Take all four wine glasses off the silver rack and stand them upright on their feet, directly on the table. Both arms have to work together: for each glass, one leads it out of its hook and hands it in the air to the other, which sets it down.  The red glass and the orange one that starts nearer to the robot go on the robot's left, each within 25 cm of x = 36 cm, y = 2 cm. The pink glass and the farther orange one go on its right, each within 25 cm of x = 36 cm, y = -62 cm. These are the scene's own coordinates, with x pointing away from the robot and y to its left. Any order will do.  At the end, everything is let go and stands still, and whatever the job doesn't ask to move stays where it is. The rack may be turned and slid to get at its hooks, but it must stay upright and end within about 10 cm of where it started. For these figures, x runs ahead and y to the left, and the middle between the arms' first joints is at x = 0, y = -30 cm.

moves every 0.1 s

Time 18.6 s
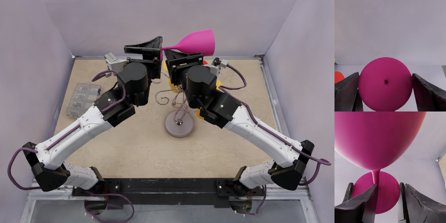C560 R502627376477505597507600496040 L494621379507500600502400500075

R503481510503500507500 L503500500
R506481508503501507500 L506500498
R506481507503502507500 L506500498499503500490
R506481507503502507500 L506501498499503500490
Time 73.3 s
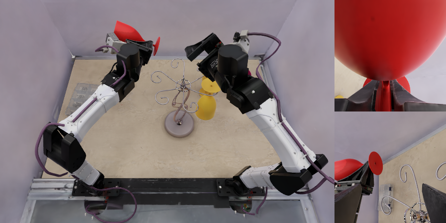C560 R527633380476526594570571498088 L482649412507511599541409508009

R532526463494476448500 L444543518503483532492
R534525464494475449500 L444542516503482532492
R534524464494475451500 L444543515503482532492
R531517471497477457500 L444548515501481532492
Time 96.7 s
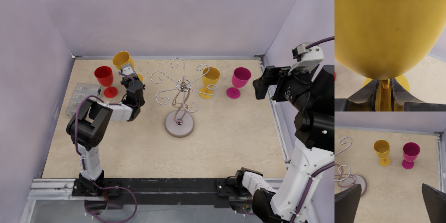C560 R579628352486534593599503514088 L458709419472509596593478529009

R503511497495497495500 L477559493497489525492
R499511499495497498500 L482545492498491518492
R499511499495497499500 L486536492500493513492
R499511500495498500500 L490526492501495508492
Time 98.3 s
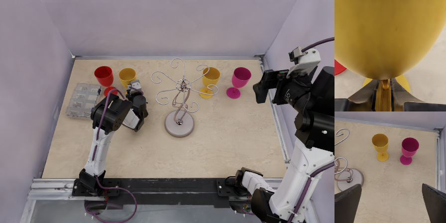C560 R579630351485538591599500516088 L452733417462507592592502538009

L498503497
L499502497
L499502498
L499502498
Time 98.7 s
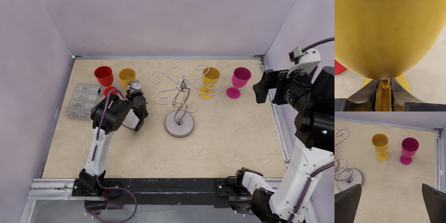C560 R579630351485538591599500516088 L452733417462507592592502538009

L500502499
L500502499
L500502499
L500502499
L500502499
L500502499
L500502499
L500502499
L500502499
hold
L500502499
hold
L500503500
L500505500
L500505500499500500532
L500505500499500500532
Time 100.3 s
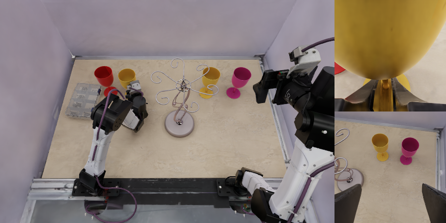C560 R579630351485538591599501516088 L452734416462508592592503538025

L500504500500500500528
L501499503
L502496504504500498500
L502494504504500498500
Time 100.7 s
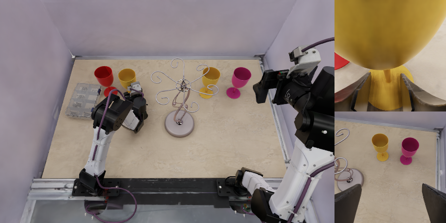C560 R579630351485538591599501516088 L451736415462510592592505538040

L502492504504500498500
L502488493501498498500
L502484481499495498500
L508485465494496499500
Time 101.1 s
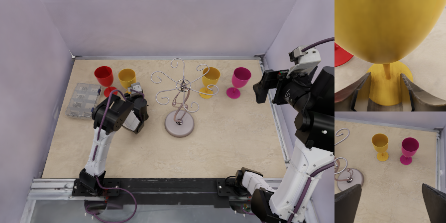C560 R579630351485538591599501516088 L452736412461511591592505539040

L513485453491498499500
L514480455490499498500
L511478460491498497500
L506475470492497496500
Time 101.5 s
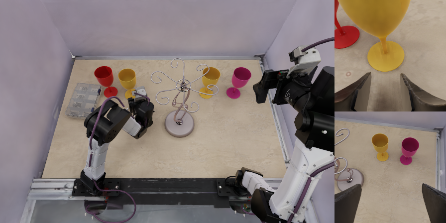C560 R579630351485538591599501516088 L460730400463518591593506536040

L503474475493497496500
L499478479494497497500
L498481482495497498500
L499483486497498498500
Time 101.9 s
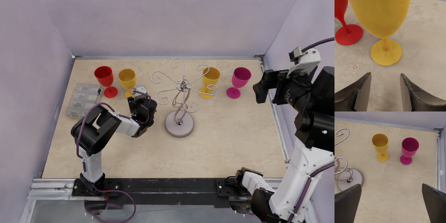C560 R579630351485538591599501516088 L461724396464523590593503537040

L501482490499498498500
L499484494
L498485497501497498500
L497486499502497498500
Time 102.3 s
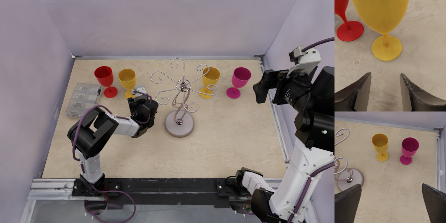C560 R579630351485538591599501516088 L462723393464526590593504536040

L497485500502498498500
L498484501503498498500
L498484501503498498500
L498485502503498498500
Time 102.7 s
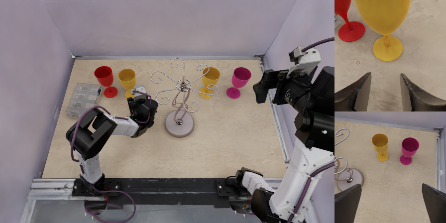C560 R579630351485538591599501516088 L462721393464526590593503537040

L499490502502498499500
L499496501
hold
L499503499
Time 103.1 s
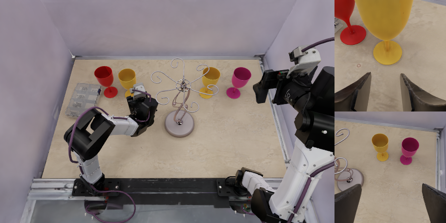C560 R579630351485538591599501516088 L462719393462524589592502538040

L500502500
hold
hold
hold
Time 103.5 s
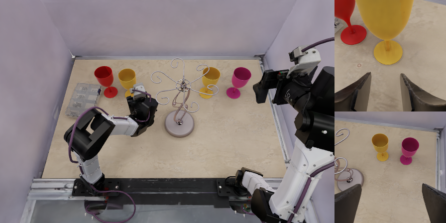C560 R579630351485538591599501516088 L462719393462524589592502538040

hold
hold
hold
hold
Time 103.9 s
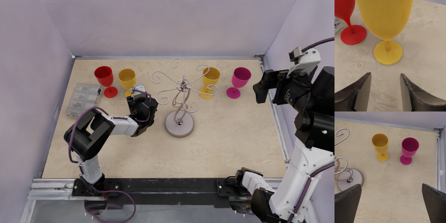C560 R579630351485538591599501516088 L462719393462524589592502538040

hold
hold
hold
hold
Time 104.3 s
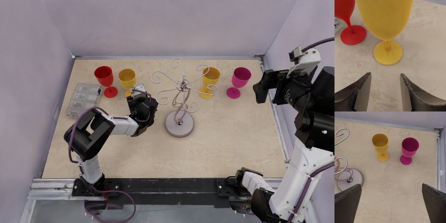C560 R579630351485538591599501516088 L462719393462524589592502538040

done
